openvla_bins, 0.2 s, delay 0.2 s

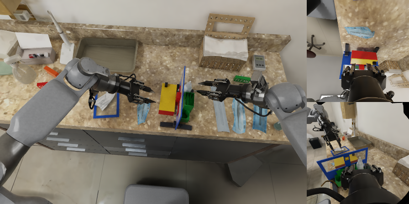R 189 -61 772, -76 -15 63, 47 -79 38, 38. L 0 -20 765, 77 23 59, -6 -90 42, 41. Camera 821, 0 -43 -90

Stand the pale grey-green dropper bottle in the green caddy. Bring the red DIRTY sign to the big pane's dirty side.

142 143 122 126 132 134 109 106 133 130 129 123 113 122
